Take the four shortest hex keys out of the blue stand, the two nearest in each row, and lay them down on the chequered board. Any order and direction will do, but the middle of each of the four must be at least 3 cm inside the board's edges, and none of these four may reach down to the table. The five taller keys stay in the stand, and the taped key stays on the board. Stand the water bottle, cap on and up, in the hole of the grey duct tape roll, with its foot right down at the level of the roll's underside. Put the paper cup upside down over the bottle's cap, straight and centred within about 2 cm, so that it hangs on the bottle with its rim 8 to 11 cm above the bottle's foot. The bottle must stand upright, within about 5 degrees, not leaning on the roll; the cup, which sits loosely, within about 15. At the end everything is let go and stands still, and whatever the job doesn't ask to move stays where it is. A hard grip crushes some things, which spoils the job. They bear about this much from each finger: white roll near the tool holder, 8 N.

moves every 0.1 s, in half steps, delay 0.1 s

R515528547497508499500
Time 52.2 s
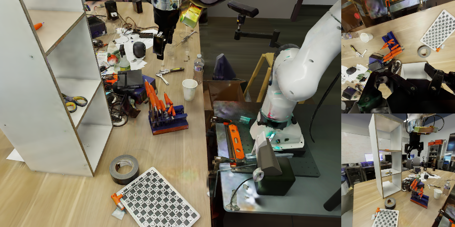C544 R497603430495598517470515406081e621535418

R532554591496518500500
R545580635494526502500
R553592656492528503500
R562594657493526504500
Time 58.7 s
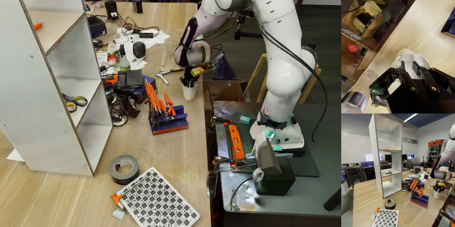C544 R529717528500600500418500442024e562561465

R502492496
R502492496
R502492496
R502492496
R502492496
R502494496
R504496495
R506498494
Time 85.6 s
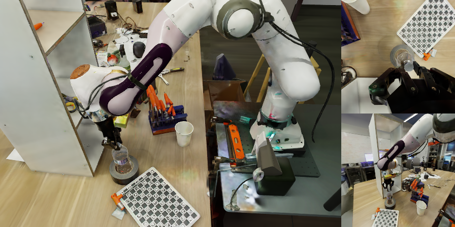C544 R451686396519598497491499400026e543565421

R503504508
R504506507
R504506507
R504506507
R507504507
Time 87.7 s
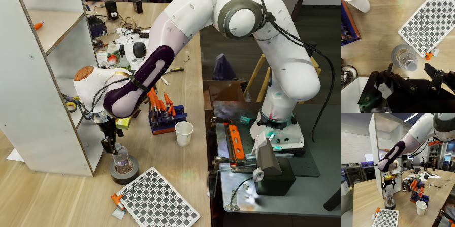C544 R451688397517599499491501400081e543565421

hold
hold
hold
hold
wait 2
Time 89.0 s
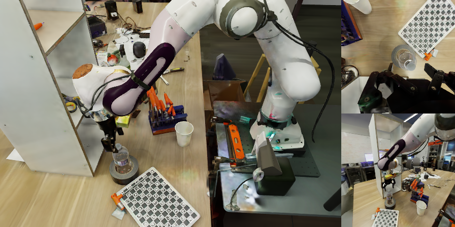C544 R452684397518598500491501400081e545563420

R606466492510474486500
R638524491517456475500
R653574495526442467500
R649602496530434462500
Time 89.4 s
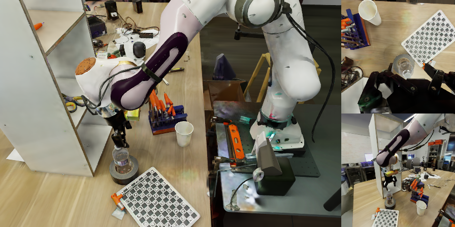C544 R465677396525596509505508400081e551556419

R641602506532430461500
R631596512531428459500
R619586524533430458500
R613576533533430458500
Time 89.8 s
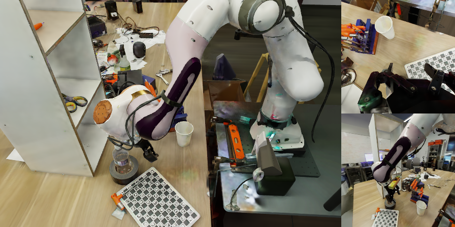C544 R488690397535586537542521412081e550558412

R602566542534430457500
R596560548534430457500
R585552553536432456500
R577546558538432455500
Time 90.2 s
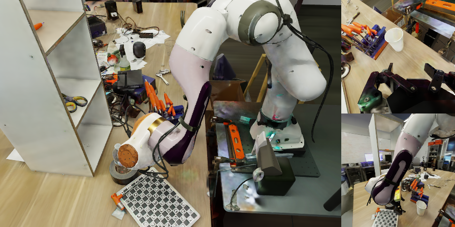C544 R504699403533568565575523438081e547563405

R565538561540434455500
R554532563540434455500
R543530560542436457500
R536530560541440460500
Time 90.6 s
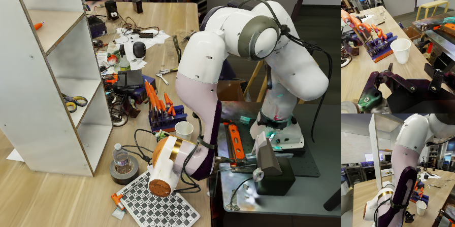C544 R514704412519546587595515472081e545570397

R525548551534454467500
R518568543524466475500
R508582540514482484500
R504590540508492490500
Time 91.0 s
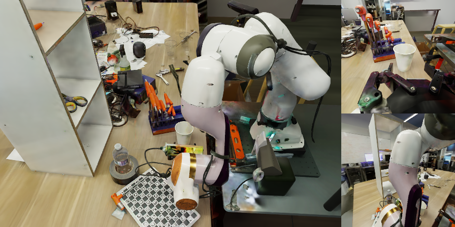C544 R518709419502529596600503497081e543578390

R498576549503498493500
R493564556
R494546551
R498534542
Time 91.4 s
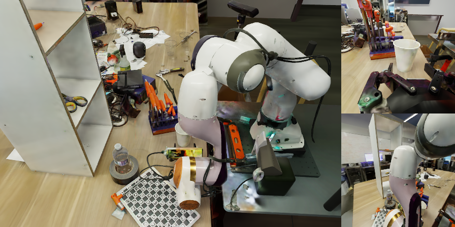C544 R518718426500525597600499501081e539585389

R502524525
R504520514
R507518507
R506518506
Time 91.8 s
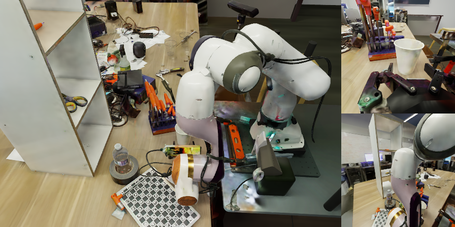C544 R517719430500525597600499500081e538587390

R506518506
R506516506
R506512506
R505506504
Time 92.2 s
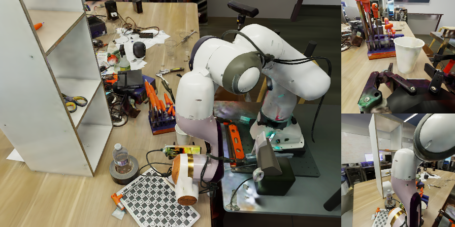C544 R518721430501526596600499500081e538587390

R502502503
hold
hold
hold
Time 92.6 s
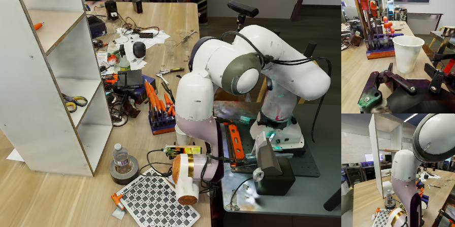C544 R518722431501526596600499500081e538588390

R499498510
R499498522
R501500535
R503502543
R503506550
R504508552
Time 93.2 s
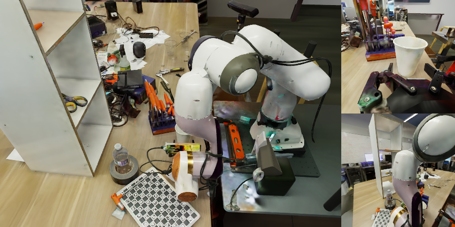C544 R517722435500526597600499500081e537588391

R504510552
R505510549
R504510540
R505508530
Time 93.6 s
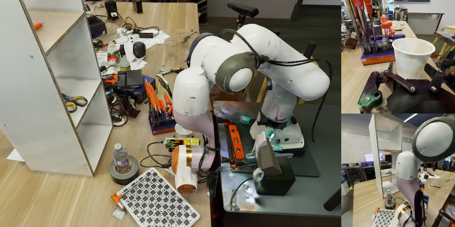C544 R517724443500526596600499500081e536588394

R503506517
R503504508
hold
hold
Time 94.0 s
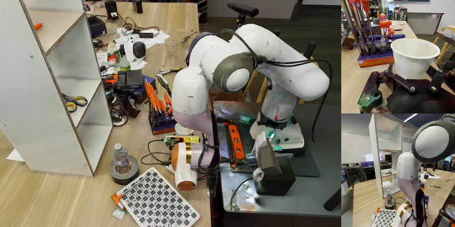C544 R518725446501526596600499499081e535588395

hold
R501500502501500502490
R501500502501500502490
R501500502501500502490
hold
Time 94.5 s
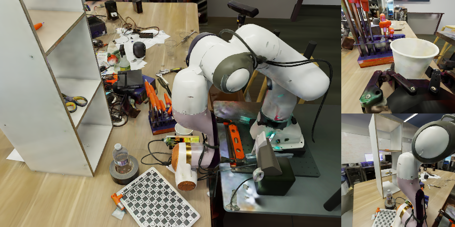C544 R518725446501526596600500499072e535589395

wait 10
R500480500
R500460500
R500424500
R498390497
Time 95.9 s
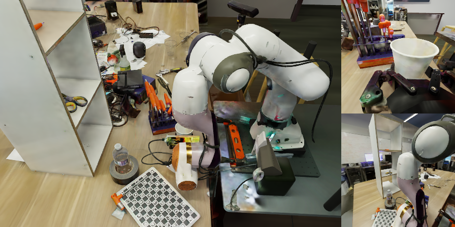C544 R518724447500526597600500499071e536587396

R497364495
R497350492
R504380491
R508416490495502496500
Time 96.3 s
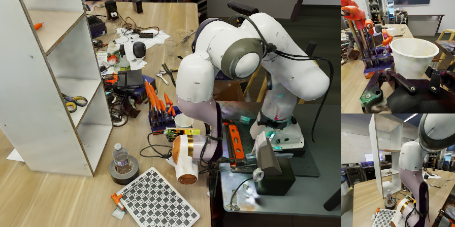C544 R517710447499524597600503500071e540578397

R512450490496502493500
R514474491497504492500
R511484491497504492500
R508486490497504492500
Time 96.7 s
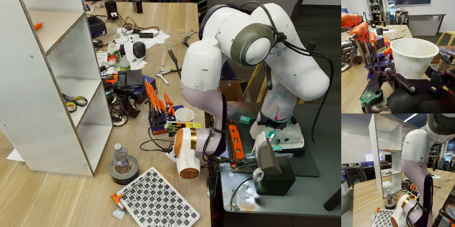C544 R517704447498525597600503501071e544570399

R505486490497504495500
R503486493
R501488497
R502490499
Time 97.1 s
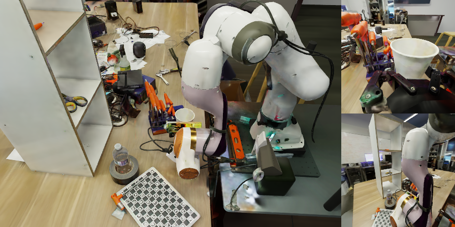C544 R518703446500526596600501500071e544569399

R503496501
hold
hold
hold
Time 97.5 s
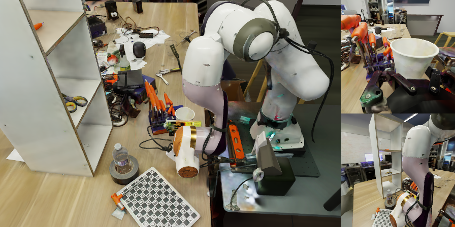C544 R518702446500527596600501499071e545568400

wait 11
R498466501
R498428501
R496394498500498504500
R496368493497498507500
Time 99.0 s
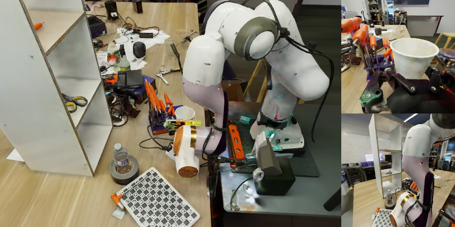C544 R517699446500525597600501499071e547566400

R489362486494496520500
R481366481490492532500
R467380471488488555500
R455394462485486573500
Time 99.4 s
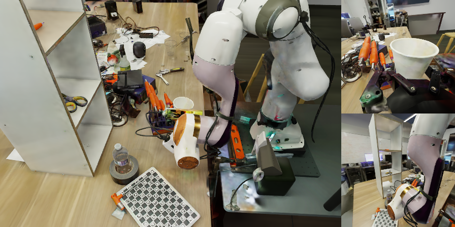C544 R514684444497526597600509500071e556556403

R441406455485482588500
R430414452484478595500
R427420452484478598500
R424422451482478599500
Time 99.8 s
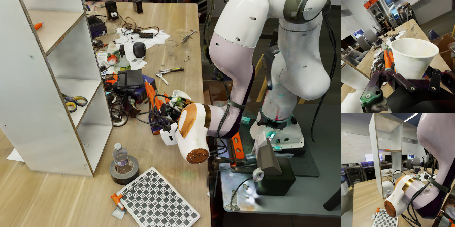C544 R505669437479527594585553504071e569546405

R423426449482478599500
R423426449483480601500
R422432448482482599500
R418438445479482598500
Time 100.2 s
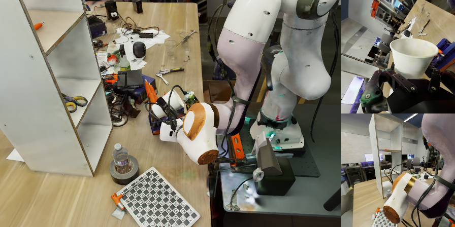C544 R494659430459518589548588504071e573544405

R413448441477482598500
R408460440475484599500
R405476439474484597500
R403490436471486596500
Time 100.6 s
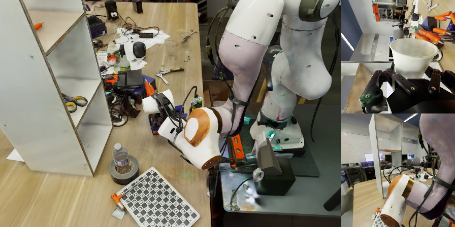C544 R484650423447505585499600493071e572545402

R400502435470486595500
R398510436467486594500
R398516436464486593500
R398520439463486595500
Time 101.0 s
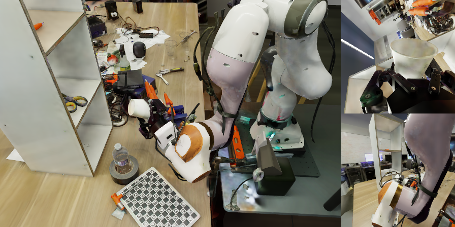C544 R472649414443493582454585476071e563553396

R396522440463486595500
R396522440463486595500
R396524440464486593500
R399524441465486591500
